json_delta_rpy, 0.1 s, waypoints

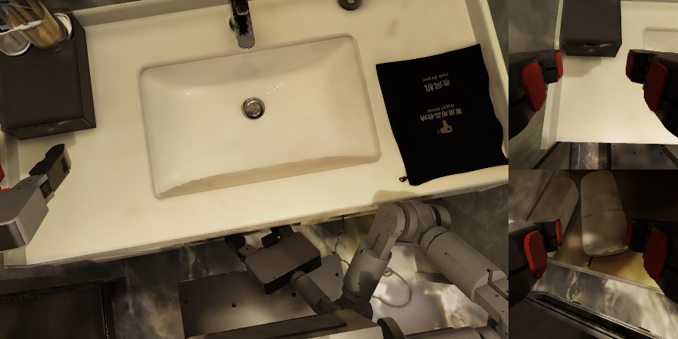R 338 18 95, 63 36 -69, 28 -93 -24, 106. L 463 400 650, 58 -1 -81, -1 -100 0, 106. Camera 214 7 1536, 18 -3 -98, -17 -99 0

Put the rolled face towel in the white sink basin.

{"right": {"position": {"x": 21.9, "y": -4.8, "z": -15.8}, "rotation": {"roll": -3.6, "pitch": -2.9, "yaw": 3.7}}, "left": {"position": {"x": -0.3, "y": -0.3, "z": 0.0}}}
